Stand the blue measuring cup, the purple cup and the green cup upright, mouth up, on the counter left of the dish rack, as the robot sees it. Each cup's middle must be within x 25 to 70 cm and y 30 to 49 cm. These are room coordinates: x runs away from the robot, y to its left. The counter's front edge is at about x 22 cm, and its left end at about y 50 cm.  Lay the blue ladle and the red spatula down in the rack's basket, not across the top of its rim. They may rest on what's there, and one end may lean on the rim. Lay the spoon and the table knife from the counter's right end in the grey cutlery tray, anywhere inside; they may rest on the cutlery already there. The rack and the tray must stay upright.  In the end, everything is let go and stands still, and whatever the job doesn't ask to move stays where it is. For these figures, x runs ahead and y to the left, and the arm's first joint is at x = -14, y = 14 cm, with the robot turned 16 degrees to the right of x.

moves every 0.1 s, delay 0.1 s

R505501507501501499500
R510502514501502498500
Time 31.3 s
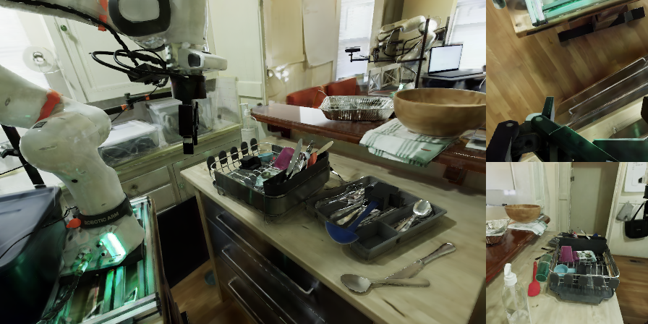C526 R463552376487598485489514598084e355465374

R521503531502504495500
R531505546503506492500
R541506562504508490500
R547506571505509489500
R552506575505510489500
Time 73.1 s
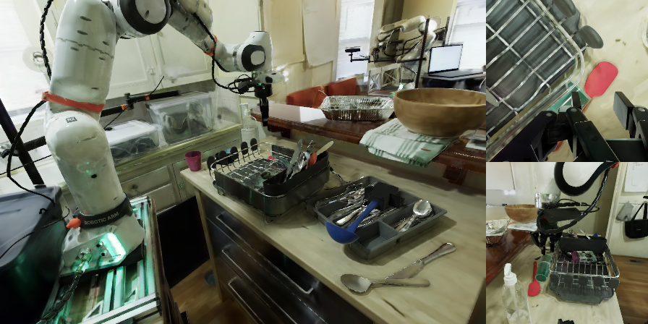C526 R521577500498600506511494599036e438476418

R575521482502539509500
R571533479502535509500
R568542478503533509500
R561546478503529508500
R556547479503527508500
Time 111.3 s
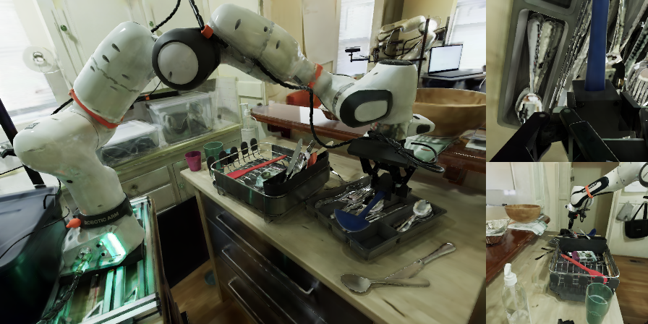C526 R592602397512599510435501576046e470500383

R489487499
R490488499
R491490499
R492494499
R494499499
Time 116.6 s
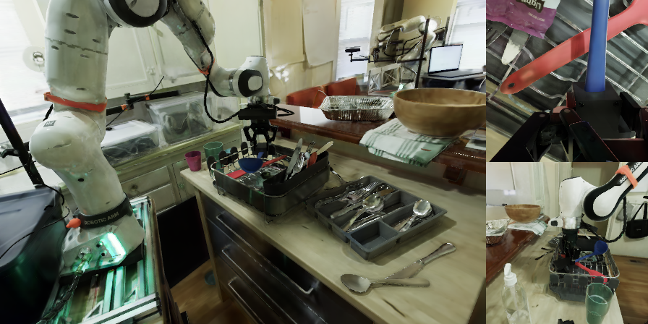C526 R508597476498600498403499525046e438469405

R498523498498505499490
R498524498499504499490
R499521500499504499490
R499520500499504499490
R499520500500504499522
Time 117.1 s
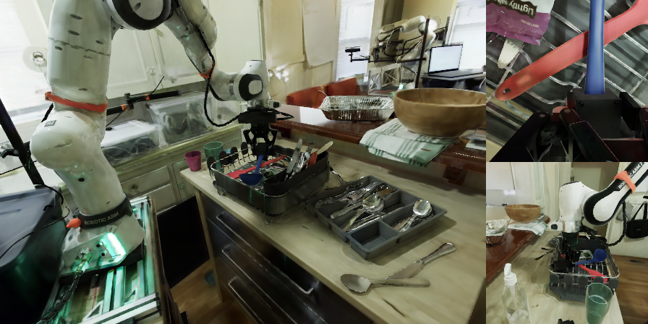C526 R508600475498600497403499525046e439470406

R499520500500504499522
R498520500500504500522
R497518499499504500517
R498511497499503500509
R500501498
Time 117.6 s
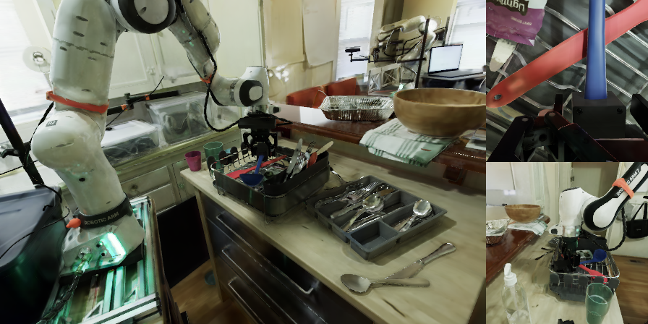C526 R507606476498600497404499527068e441472407

R501494498
R501492498
R500492498
R500493498
R499495498
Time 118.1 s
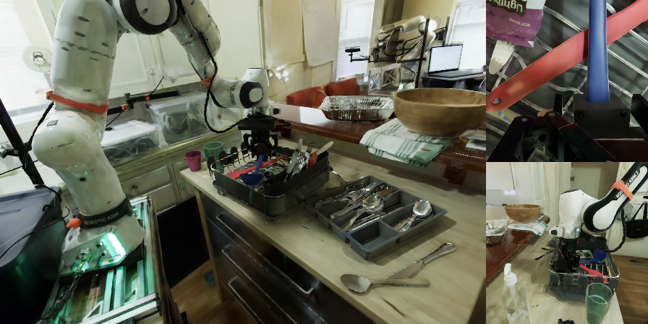C526 R508605476499600497404500529068e441472407

R497498497
R496500497
R496501497
R497501497
R498500498
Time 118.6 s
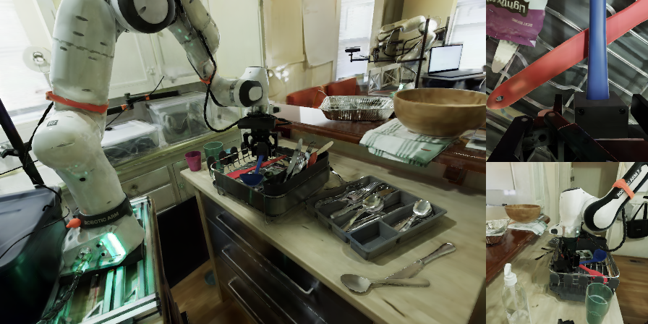C526 R508605476499600497404500528068e441472407

hold
hold
hold
hold
hold
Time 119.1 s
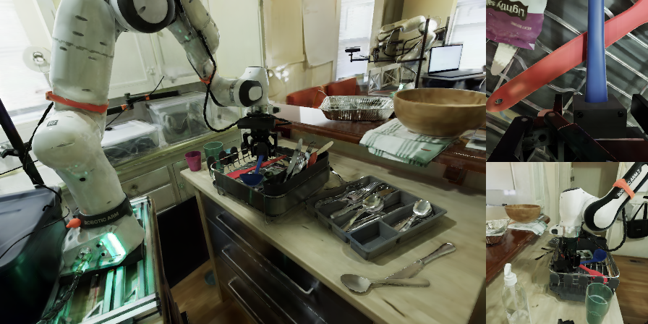C526 R508605475499600496404500528068e439471407

hold
R500492501
R500484501
R500465501
R499449501501501501500
R496442490501505501500
R493442478502509500500
R488452455502516500489
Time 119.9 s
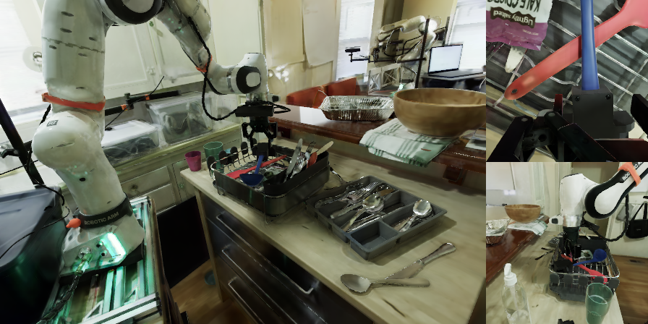C526 R508591474499600496405501533068e433466404

R483464435503523500489
R480472420503528499483
R479475413502531498492
R487477411502533498488
R496479413503534498495
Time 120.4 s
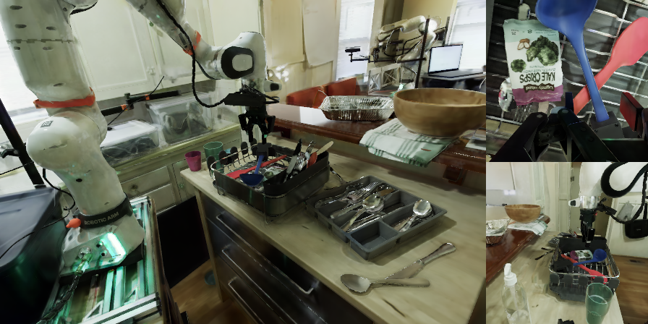C526 R503577446497600498422499562049e416457393

R513485417504533498495
R527491421504532499500
R540498426504531500500
R549503432505531501500
R555506435505530501500
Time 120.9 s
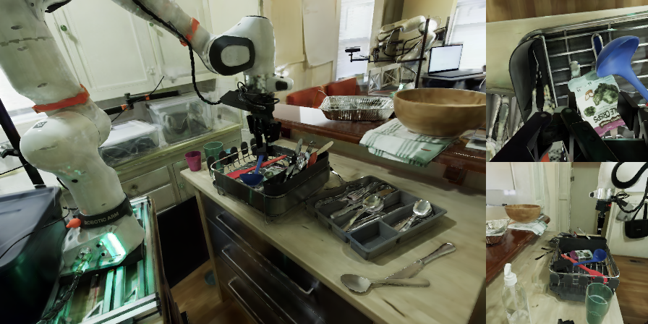C526 R511572414499600503453497588044e408454386

R562507438505530501500
R566511438504528501500
R567514438504526502500
R567520437504523502500
R565525435504520502500
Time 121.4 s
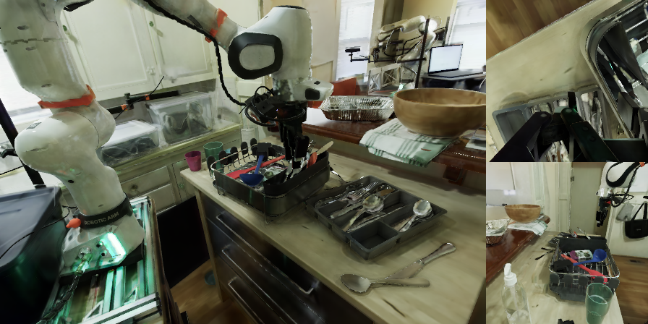C526 R527573390501600507483493598044e418457383

R563532434503516503500
R561536433503513503500
R560542434502508502500
R559546434502504501500
R557550433
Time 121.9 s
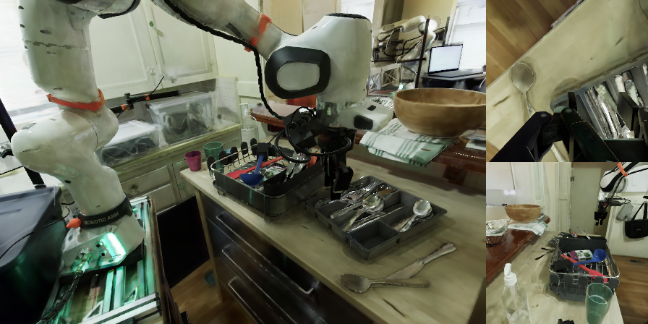C526 R546583362501600509504491600044e439466376

R556552432
R552555438
R549557444
R540557460502498501500
R532556474502498501500
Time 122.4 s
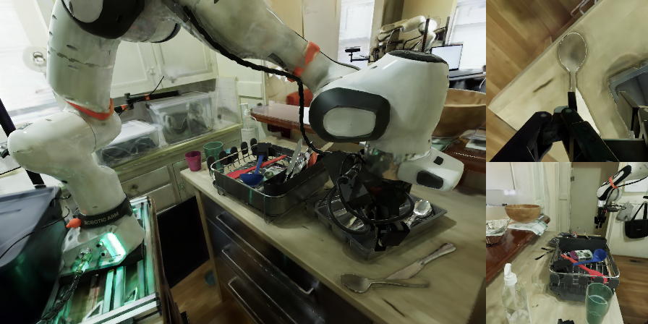C526 R558598341501600509505491599044e454480369

R524547488502497500500
R518538496502497500500
R514525498502498499500
R513516499501498498500
R512511499501498498500
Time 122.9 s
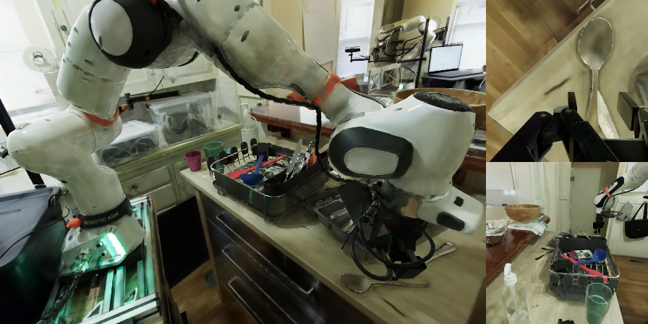C526 R562610337498600509505491599044e462490365

R511509499501498498500
R510510499501498498500
R509511499
R507511499
R506509498
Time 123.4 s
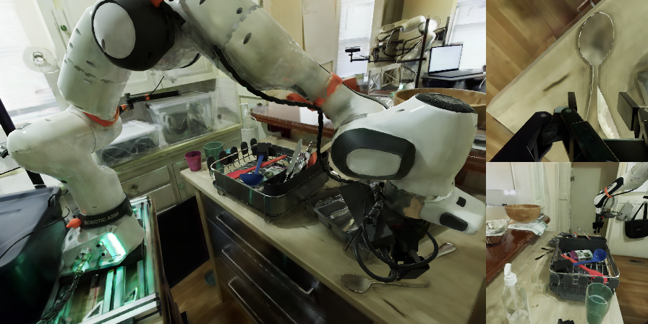C526 R564611337499600510504490599044e463491365

R505505498
R504501498
R502499499
R500497500
R499498500
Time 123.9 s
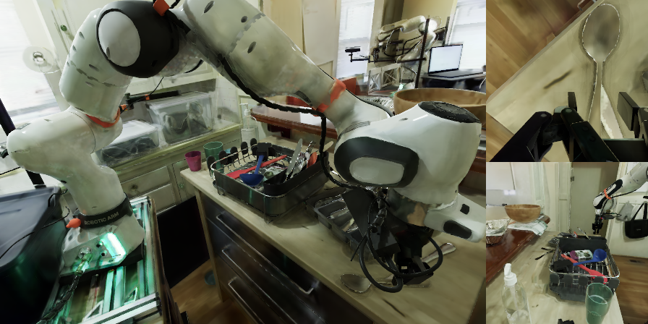C526 R565613337500599510503490599044e464494364

R498499501
R498499501
R498499501
R498499501
R498499500
R498499500
R498499500
R498499500
R498499500
R498499500
R498499500
R498499500
R497505503
R497511505499500500500
R497521508498499500490
R497528511497499500490
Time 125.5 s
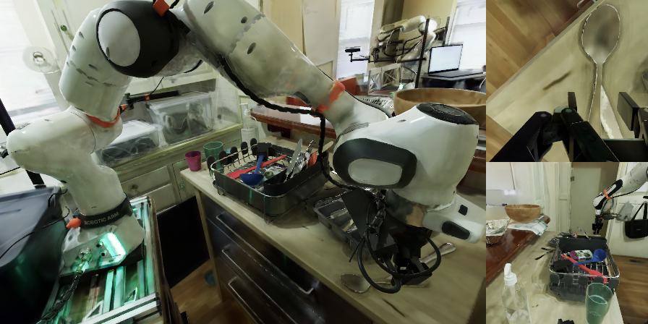C526 R565615337500599510503490599042e464494365

R499531510497499500492
R501533508497499500500
R502529504
R504526501
R504518499
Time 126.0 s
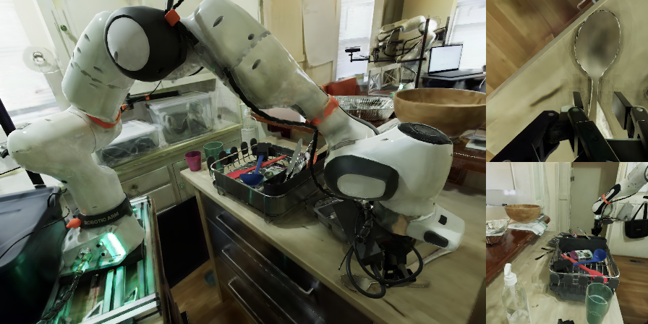C526 R563623341500600509501491600033e465496366

R505512499
R506507499498500500466
R506505499498500500466
R506505499498500500468
R505505499498500501477
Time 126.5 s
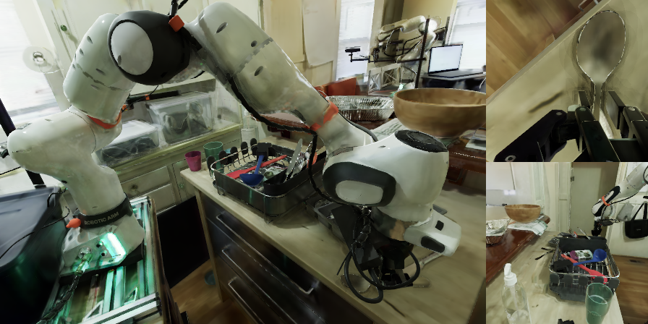C526 R563625341500600508501492600014e466497366

R505505498498500501486
R504504497499501501491
R502504497499501501491
R499504498500501501491
R497504498
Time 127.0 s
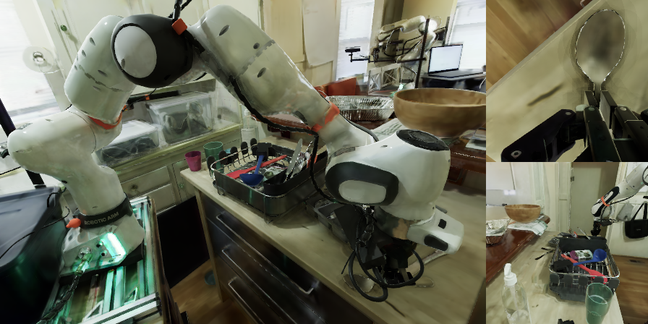C526 R565626341501600507501493600009e467498366

R497504498
R497504498
R497504499
R496495499
R496486499
R496472499
R496458499
R495454500
R493454501
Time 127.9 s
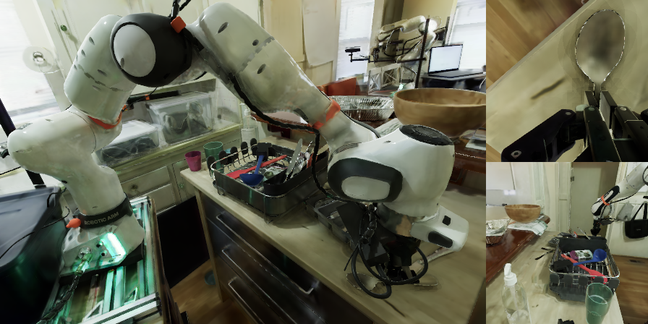C526 R566621340502600507501493600009e466497366

R491465502
R490476503
R489485503
R489489503
R490490502
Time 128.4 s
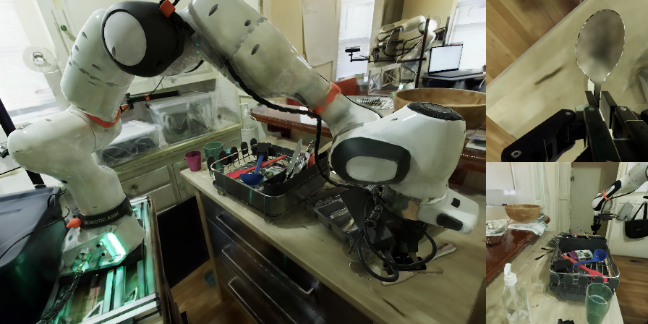C526 R567614340501600507501493600009e464493366

R492491502
R494493501
R496497501
hold
hold
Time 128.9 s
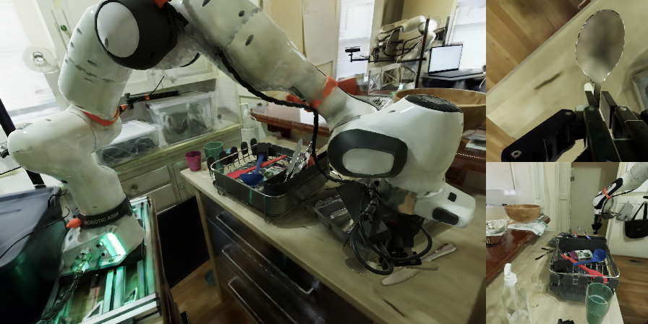C526 R564612340500600508502492600009e463491367

R502502500
R503502499
R504501499
R504501499
R504501499
R504501499
R504501499
R504501499
R504501499
R503501499
R503502499
R502502499
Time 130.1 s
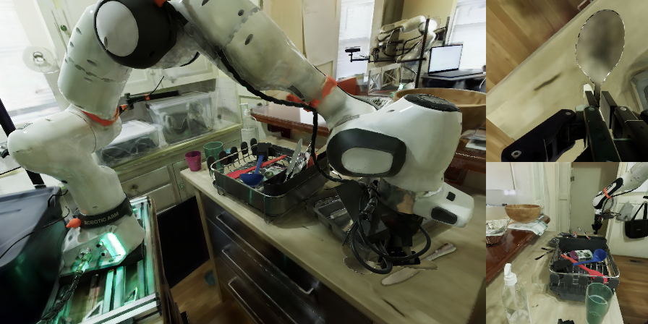C526 R564612341500600508502492600009e462490367

R502503499
R501502499
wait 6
R502496508500499500491
R503491515500497500491
R507483534501493500491
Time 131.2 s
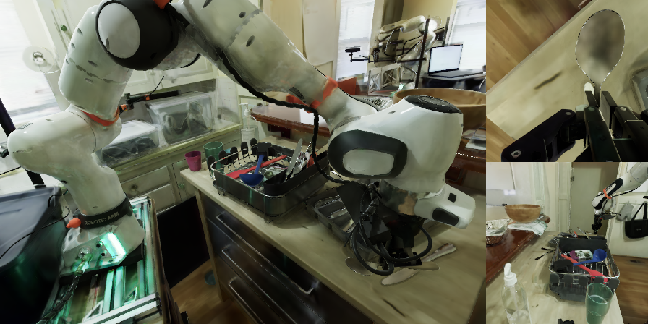C526 R565612341500600507501493600009e463491367

R509476550502490501491
R512475570504486502491
R512475582504484502491
R513481587505482503491
R513487588504481503491
